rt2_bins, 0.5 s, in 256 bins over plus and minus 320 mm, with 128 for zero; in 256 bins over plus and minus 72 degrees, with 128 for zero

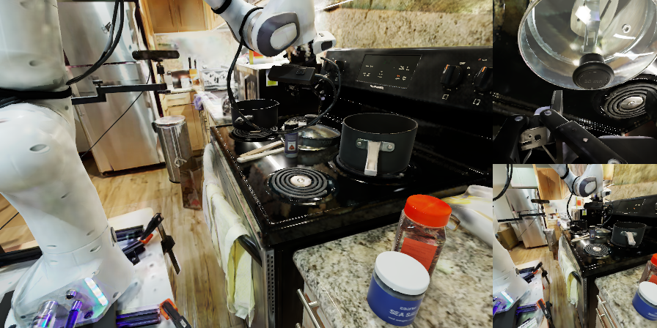R 687 145 132, 40 23 -89, -41 91 5, 81. Camera 149 -483 307, 38 82 -44, 89 -45 -6

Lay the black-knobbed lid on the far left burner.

0 134 130 111 128 127 127 21
